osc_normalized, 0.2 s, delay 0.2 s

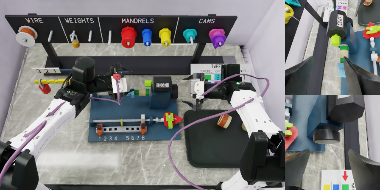R 402 -197 158, 25 87 -44, 86 2 51, 85. L 399 20 244, 26 -93 -25, -87 -11 -49, 66. Camera -24 5 951, 46 -3 -89, -2 -100 3

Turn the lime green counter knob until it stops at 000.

[-0.001, -0.001, -0.002, 0.000, 0.000, 0.000, -1.00, 0.075, -0.054, 0.044, -0.062, 0.176, -0.042, -0.54]
